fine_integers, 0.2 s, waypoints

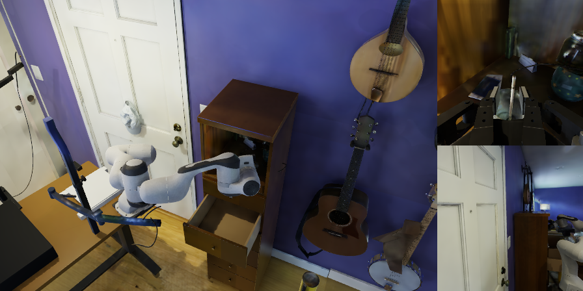R 481 323 -252, -61 69 -39, 72 69 7, 28. Camera 1179 -681 856, -50 59 -64, 77 64 -1
48123,32319,-25211,-7508,-18770,-5927,2825

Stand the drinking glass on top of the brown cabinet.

47265,30480,-26327,-7716,-20103,-6044,2837
